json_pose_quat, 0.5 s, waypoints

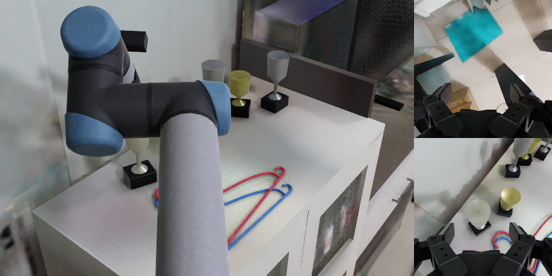R 358 -702 215, 20 -57 -79, -95 -32 0, 78. L 329 256 9, 0 -1 -100, -66 -75 1, 85. Camera -119 -2 724, 34 -75 -57, -91 -42 0
{"right": {"position": [0.358, -0.702, 0.215], "rotation": [0.185, 0.769, -0.553, 0.261], "gripper": 0.078}, "left": {"position": [0.329, 0.256, 0.009], "rotation": [0.004, 0.936, -0.353, 0.000], "gripper": 0.085}}

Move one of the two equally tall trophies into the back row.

{"right": {"position": [0.382, -0.747, 0.142], "rotation": [0.184, 0.770, -0.553, 0.260]}}
